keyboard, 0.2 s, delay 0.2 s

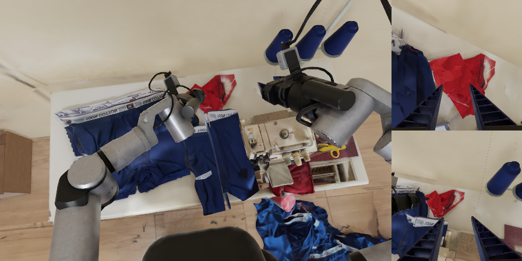R 205 658 327, -30 71 64, 92 4 39, 49. L -5 888 375, 17 79 59, 81 -45 37, 48. Camera 978, 0 96 26, 100 0 0

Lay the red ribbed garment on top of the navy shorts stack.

L> d1 f3 x1
